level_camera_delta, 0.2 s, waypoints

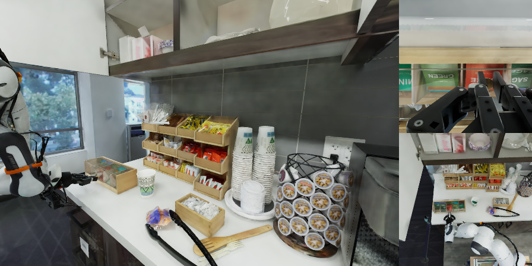R -549 390 804, 52 31 79, -83 -1 55, 15. Camera 435, 0 16 99, 100 -2 0

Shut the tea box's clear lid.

R498506498498499500485
